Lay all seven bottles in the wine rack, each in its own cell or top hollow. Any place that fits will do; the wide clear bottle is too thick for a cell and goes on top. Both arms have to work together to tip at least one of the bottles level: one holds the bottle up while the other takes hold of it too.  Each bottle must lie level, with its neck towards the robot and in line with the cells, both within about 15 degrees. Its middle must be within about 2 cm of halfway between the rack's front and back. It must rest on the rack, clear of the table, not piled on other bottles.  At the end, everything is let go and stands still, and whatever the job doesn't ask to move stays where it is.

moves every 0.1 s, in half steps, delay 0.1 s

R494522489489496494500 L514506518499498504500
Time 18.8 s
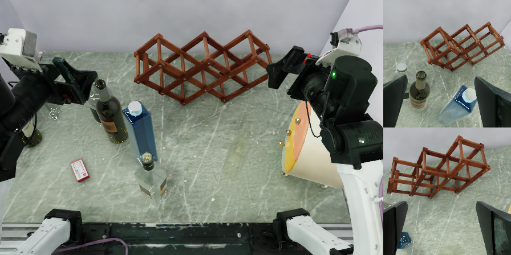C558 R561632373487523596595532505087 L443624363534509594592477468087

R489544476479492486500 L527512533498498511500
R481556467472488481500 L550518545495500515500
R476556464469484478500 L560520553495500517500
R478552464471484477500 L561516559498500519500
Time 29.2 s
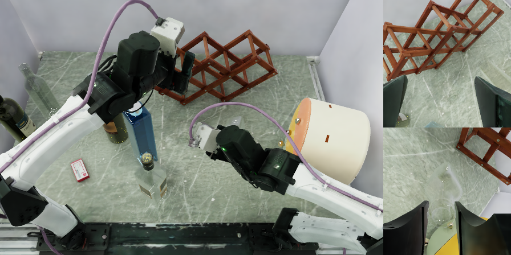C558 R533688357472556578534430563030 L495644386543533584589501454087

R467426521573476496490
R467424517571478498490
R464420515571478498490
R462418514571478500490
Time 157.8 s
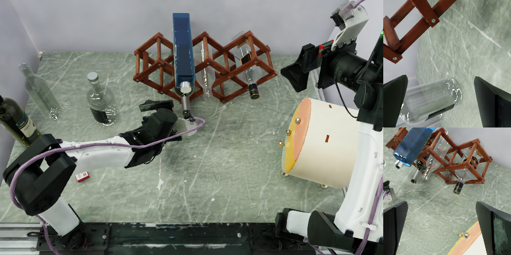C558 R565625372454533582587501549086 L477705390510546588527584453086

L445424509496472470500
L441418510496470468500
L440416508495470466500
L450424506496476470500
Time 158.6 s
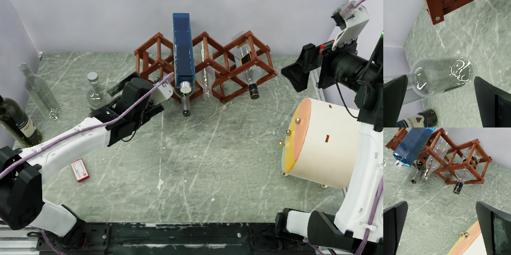C558 R565624372454533583588501548086 L458689394495551586560570462086

L441422500497474464500
L448430496496476468500
L440426498498474468500
L440428494497472466500
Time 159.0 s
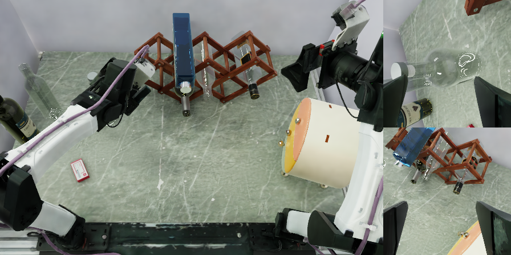C558 R565624372454533583588501548086 L448682397489554583574560471086

L447438492496478470500
L438436494496472468500
L438442494496472468500
L450452494495476473500
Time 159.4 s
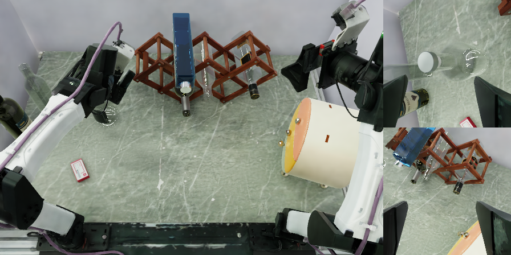C558 R565624372454533583588501548086 L438675397484557580585549482086

L442460497493474473500
L440470498490472471500
L453476497491478475500
L440474496493472473500
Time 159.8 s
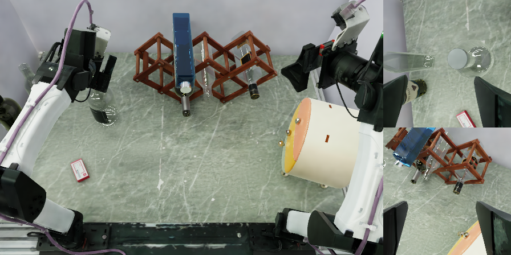C558 R565624372454533583588501548086 L427669399479562576592538495086

L440476494491470473500
L452476495493476477500
L440480498493472475500
L437488492493470473500
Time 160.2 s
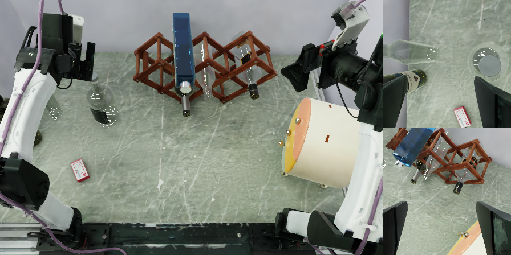C558 R565624372454533583588501548086 L416667400474567569596528509086

L450486494493476477500
L438490496495472476500
L440494496495472475500
L451492500497476476500
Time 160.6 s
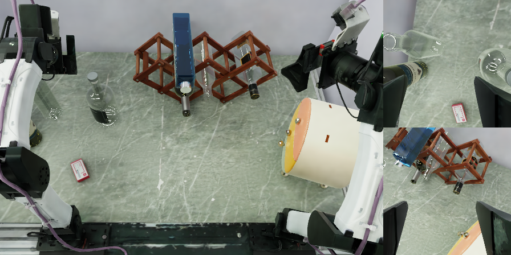C558 R565624372454533583588501548086 L405668400471572562595519523086

L441496502497474476500
L449500500498478478500
L454498503500480478500
L464494501501482484500
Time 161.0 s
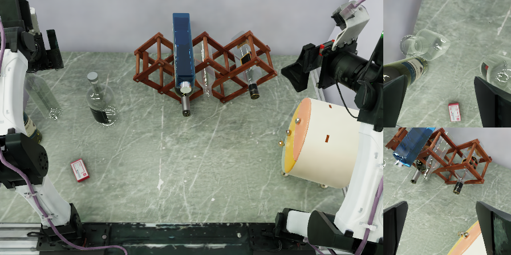C558 R565624372454533583588501548086 L396669401470577557593511535086

L474492501503488485500
L482488502504492489500
L482486502504494491500
L482486502505494495500
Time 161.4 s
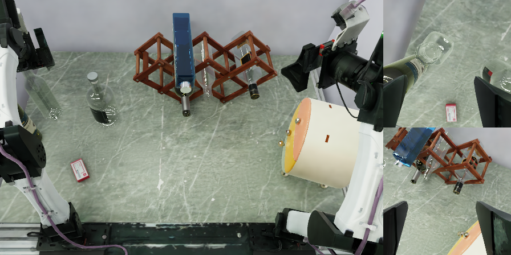C558 R565624372454533583588501548086 L389672402470579553590505543086

L484486503505494495500
L488486502505496495500
L487486505505496495500
L485486505503496495500
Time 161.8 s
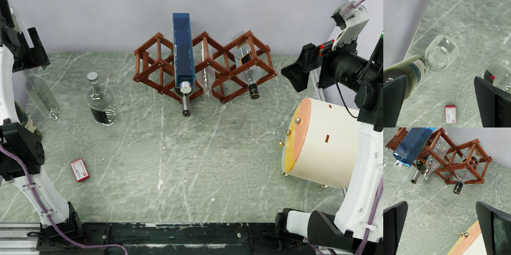C558 R565624372454533583588501548086 L385672402469580552588503547086

L491484504504496497500
L498482502
L504482497
L504480497
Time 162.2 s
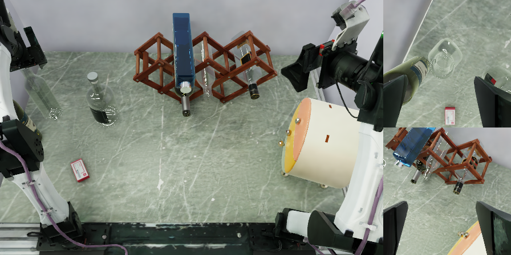C558 R565624372454533583588501548086 L383673403469580551587502549086

L504480497
L504480499
L504482499
L504488499
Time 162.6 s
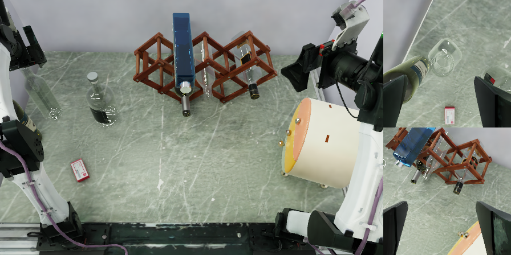C558 R565624372454533583587501548086 L383671403469580552587502549086

L504496497
hold
hold
hold
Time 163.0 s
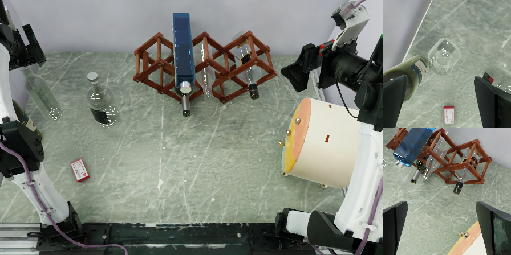C558 R565624372454533583587501548086 L384671403469580552587501549086

L499504504502508500500
L497510507502516500500
L493522514502516500500
L489530518500514502500
L488532523501512504500
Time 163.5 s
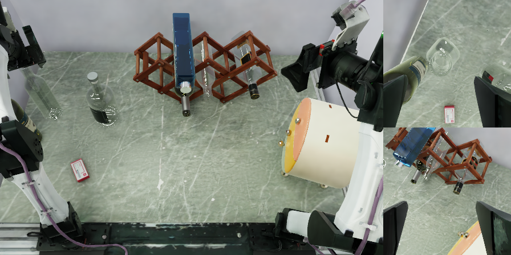C558 R565624372454533583587501548086 L384672403473581553589500546086

L489526527503510505500
L489528525503508505500
L488530523503506504500
L488530521501506504500
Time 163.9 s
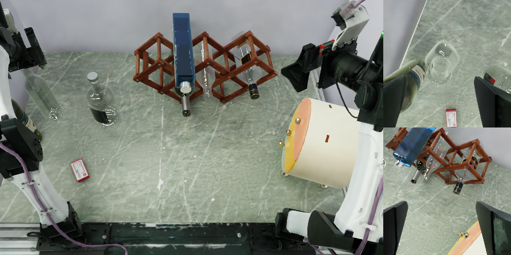C558 R565624372454533583587501548086 L383674404474580554590500544086

L488528521501506504500
L486528521501504504500
L489528518
L489528516
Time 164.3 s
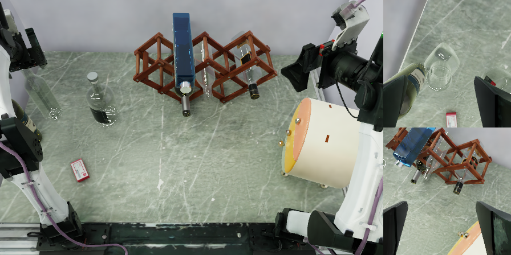C558 R565624372454533583587501548086 L383676406474579555590499543086

L490524512498504502460
L492522512498504502460
L492520510498504502460
L492520510498504502460
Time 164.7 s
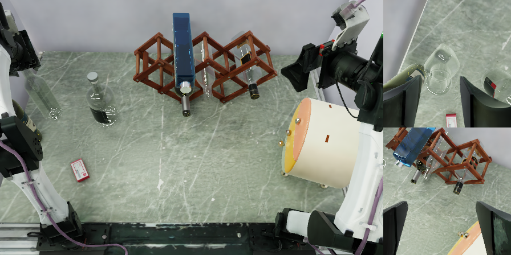C558 R565624372454533583587501548086 L382677407474579555590499543046

L494520509498504502460
L495514507498502502471
L497514505498502502471
L496514503498502502471
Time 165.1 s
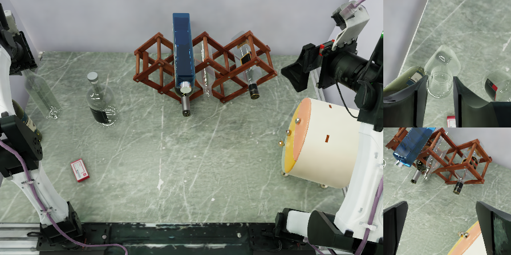C558 R565624372454533583587501548086 L382677407474579556591499542030

L498514500
L501514496
L504514491493500497490
L505514487491500498490
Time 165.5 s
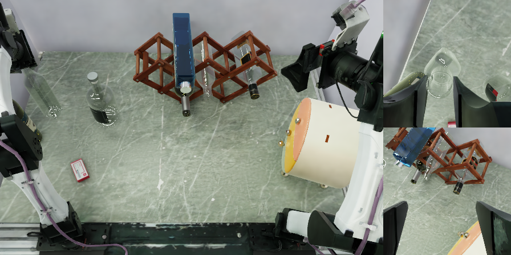C558 R565624372454533583587501548086 L381677410474577558591500541030

L505514485491500498490
L505514487491500498490
L505514487491500498490
L505514487491500498490
L505514487491500498490
L505514487491500498490
L505514487491500498490
L505514487491500498490
L504512487493500497490
L504512489493500497490
L504512489493500497490
L504512489493500497490
L504512489493500497490
L504512489493500497490
L504512489491500498519
L504512487491500498519
L504512489493500497518
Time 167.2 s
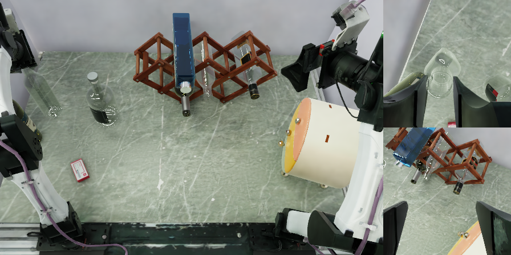C558 R565624372454533583587501548086 L381679408474579556591500541038

L499490504
L493462518515498505500
L492454522520498506500
L492454522520498506500
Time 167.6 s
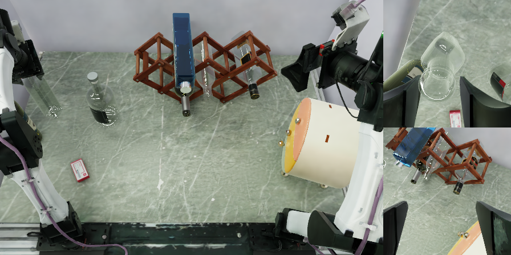C558 R565624372454533583587501548086 L383685405477585548591501541048

L489458527520498506500
L489462529518498507500
L489472527513498504500
L492484520509498502500
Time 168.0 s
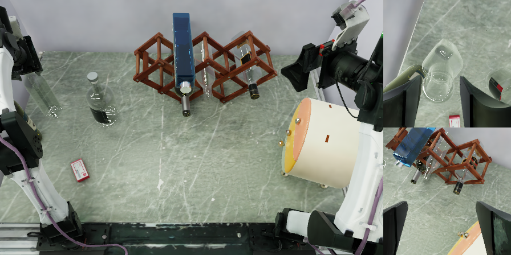C558 R565624372454533583587501548086 L382682408476581553591501541048

L493492516
L494504511
L496506509
L496506509
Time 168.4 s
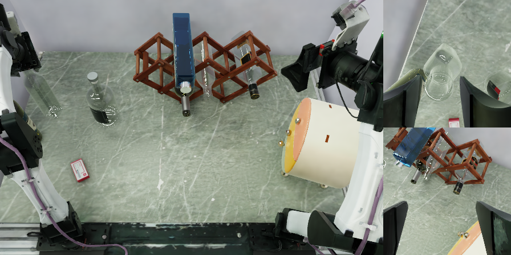C558 R565624372454533583587501548086 L381680409475580555591501541048

L496506509
L496506509
L496506509
L497508507
L497506505
hold
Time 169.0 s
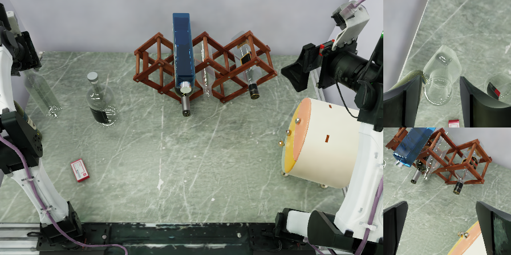C558 R565624372454533583587501548086 L381681410475580555591501541048

hold
hold
hold
L500498498500500500460
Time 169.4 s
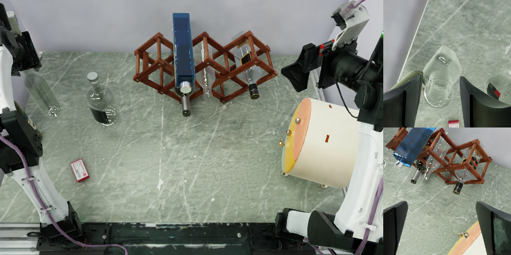C558 R565624372454533583587501548086 L381681410475580555591500541048

L500500498500500500460
L500500498500500500463
L500500498500500500472
L500500498500502500472
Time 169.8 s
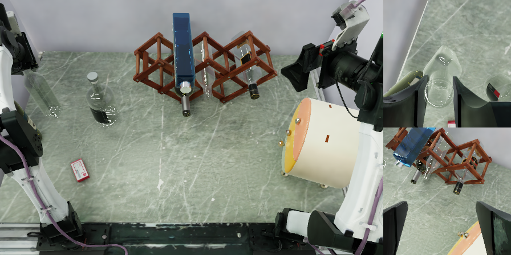C558 R565624372454533583587501548086 L381681410475580555591500542029

L500500498500502500472
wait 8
L499472504505502505490
L496446509510502508490
L498412511516506519490
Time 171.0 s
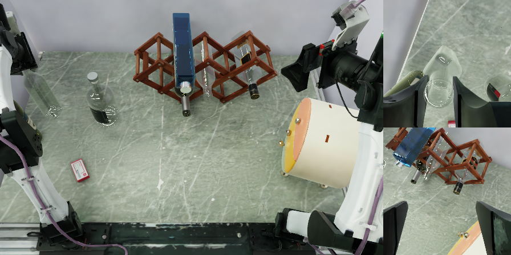C558 R565624372454533583587501548086 L380681410475580555591500542029

L503382514522512528490
L516376509522520540490
L533378500520526549490
L555380489519530555490
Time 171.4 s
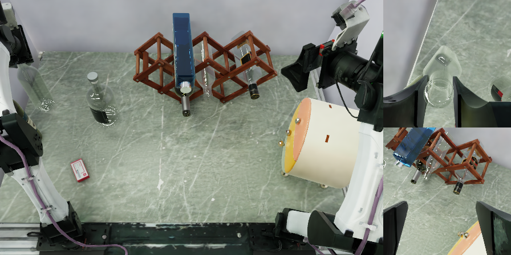C558 R565624372454532583587501548086 L380673411471576559593508536029

L566372481522532557490
L564372475524532558490
L559374478526530560490
L555382479526530560490
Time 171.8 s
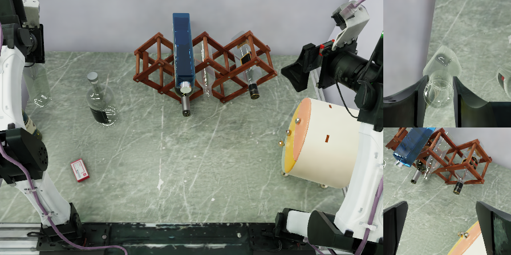C558 R565624372454532583587501548086 L392664408469569565595527517029

L557388478526528560490
L559388478528528558490
L558386476532526557490
L534398485531516545490
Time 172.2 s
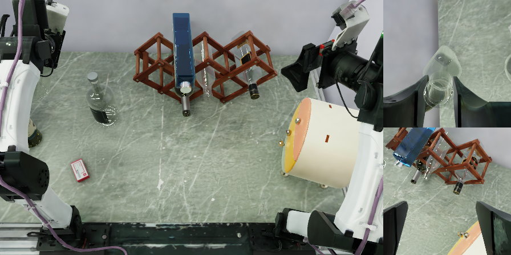C558 R565624372454532583587501548086 L404658403469561573588547498029

L533396483533516542490
L537396480535516544490
L529408484532510536490
L542402477536514538490
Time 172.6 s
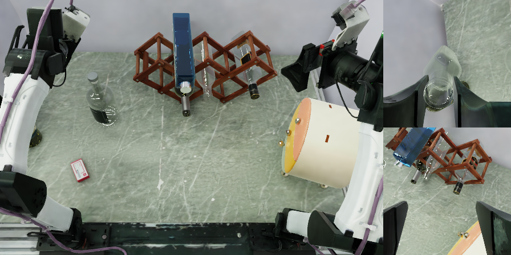C558 R565624372454532583587501548086 L413653400471552580578562488029

L546392475540516537490
L530402478537510533490
L541398469539514533490
L543396469543514532490
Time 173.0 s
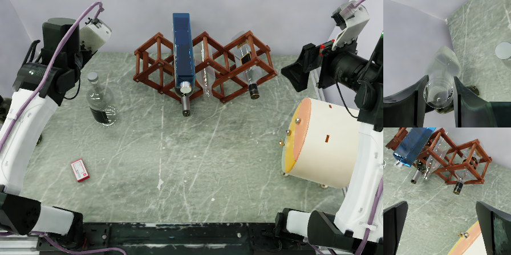C558 R565624372454532583587501548086 L422648396476544586566572481029

L533406471540510529490
L544406465542512528490
L546402464544514528490
L536410466542508524490
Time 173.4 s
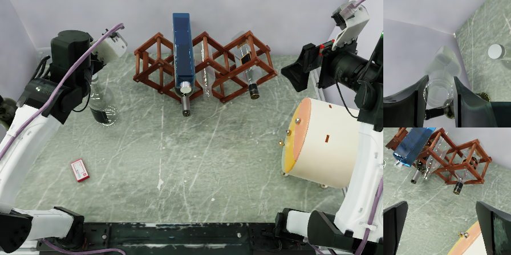C558 R565624372454532583587501548086 L430645392482536592555581479029

L545412458543512522490
L546410456547512521490
L538420458542508518490
L544424453544512516490
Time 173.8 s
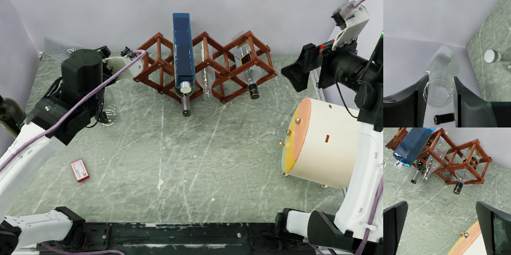C558 R565624372454532583587501548086 L442642386492524597539590481029

L545426450544512514490
L541436449543510512490
L546448446540512508490
L546456446538510507490
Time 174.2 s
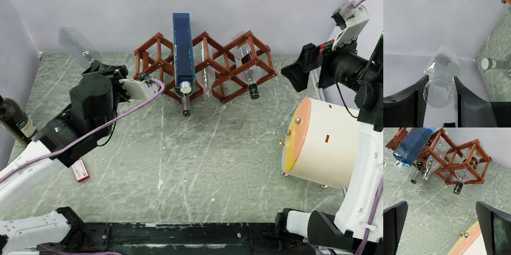C558 R565624372454532583587501548086 L452641379503514599526595486029

L548466444536510505490
L530460455531506500490
L527468460528506498490
L524478458526506497490
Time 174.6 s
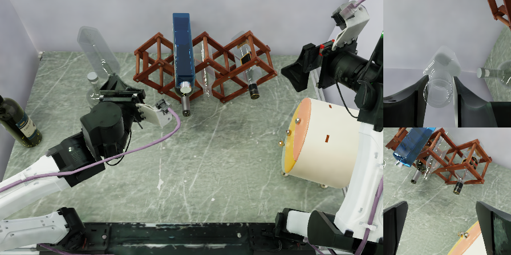C558 R565624372454532583587501548086 L462644372514506599517598492029

L533494453526508499490
L532492457522508498490
L531496463520510496490
L527500464519508494490
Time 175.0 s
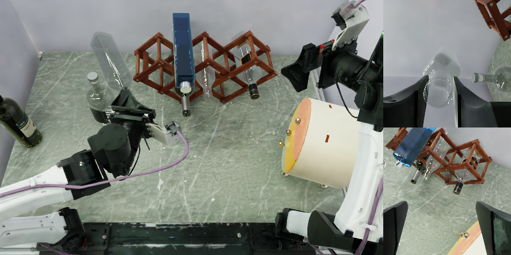C558 R565624372454532583587501548086 L468650367520502598511599496029

L533516461518510496490
L530510465516510497490
L531514469514510497490
L531518471514510497490
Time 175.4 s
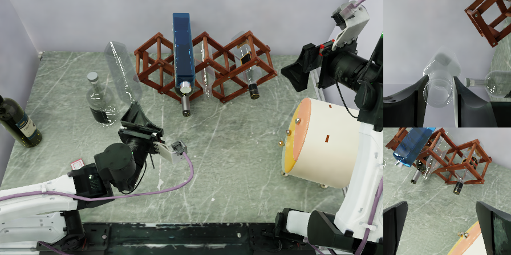C558 R565624372454532583587501548086 L474658361527499596507600499029

L539536470512512500490
L534528475510512500490
L534528477510514500490
L533528479511516496490
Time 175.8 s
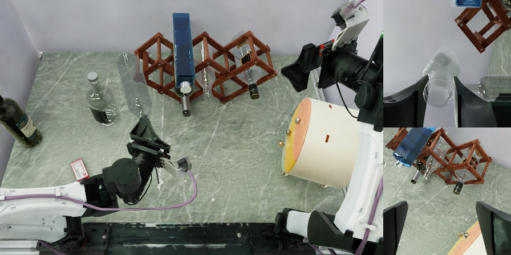C558 R565624372454532583587501548086 L479667358533500595501600500029

L540540476512520498490
L537530480510518498490
L540530484510520498490
L539526490509522494490
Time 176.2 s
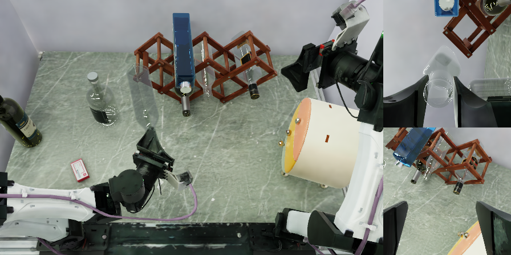C558 R565624372454532583587501548086 L483679355539502592495600500029

L539536492509524494490
L537532493507522496490
L530518498507518495490
L521500504508512490490
